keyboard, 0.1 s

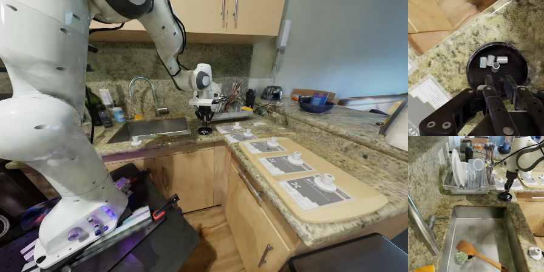R 2 305 759, 0 100 -1, -93 1 37, 19. Camera 534, -1 46 89, 100 2 0

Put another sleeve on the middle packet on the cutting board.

> f3
